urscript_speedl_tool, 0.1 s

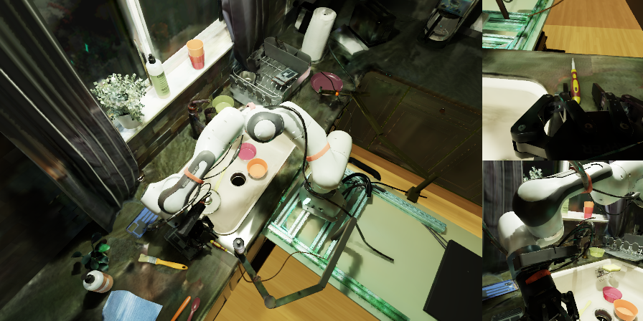R -118 1143 304, 69 62 -37, -48 3 -87, 46. Camera 1182, 0 85 52, 100 0 0

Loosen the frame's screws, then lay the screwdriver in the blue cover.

speedl(in_tool([0.008, -0.010, 0.023, 0.03, 0.18, -0.01]), a=5)
rq_move(122)
